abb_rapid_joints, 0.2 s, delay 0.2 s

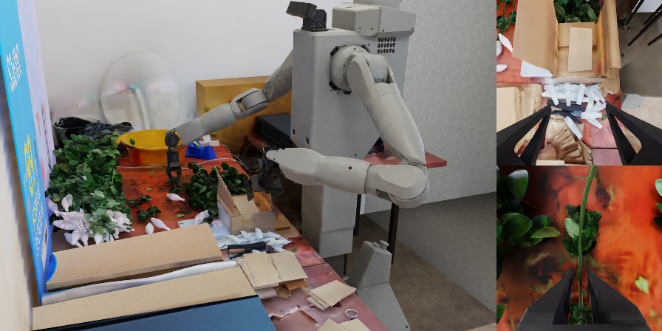R joints -17 -53 27 58 11 11 69, 511 -552 25, 4 35 -94, 99 -15 -1, 23. L joints 3 54 -35 -126 -3 39 59, 335 102 205, 0 -56 -83, -100 1 0, 88. Camera 965 1699 949, -32 -88 -34, -94 34 0
T_ROB_R: MoveAbsJ [-16.6,-52.7,27.3,57.8,11.2,10.8,69.3], vmax, fine, tool0;
T_ROB_R: g_MoveTo 23.0;
T_ROB_L: MoveAbsJ [2.7,53.7,-34.6,-126.4,-2.6,38.6,58.9], vmax, fine, tool0;
T_ROB_L: g_MoveTo 87.7;

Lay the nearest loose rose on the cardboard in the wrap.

T_ROB_R: MoveAbsJ [-17.0,-52.0,27.6,56.6,11.7,11.5,68.9], vmax, fine, tool0;
T_ROB_R: g_MoveTo 24.1;
T_ROB_L: g_MoveTo 88.6;
